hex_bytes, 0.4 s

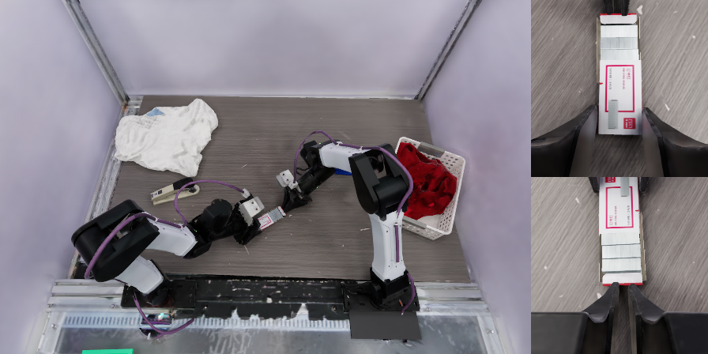R 53 929 429, -74 51 -44, -49 3 87, 11. L -39 927 373, 75 50 43, 50 0 -87, 40. Camera 948, -1 86 50, 100 1 0

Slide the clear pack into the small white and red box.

83D7FB870800800800E2D7FC8027FD80080080094B
